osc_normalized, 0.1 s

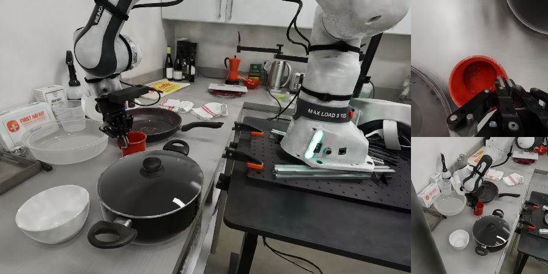R 551 38 80, -27 4 -96, 16 99 0, 5. Camera 170 565 434, 18 -87 -46, -97 -24 7

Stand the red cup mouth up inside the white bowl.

[0.010, 0.063, 0.123, -0.001, 0.002, 0.063, 1.00]
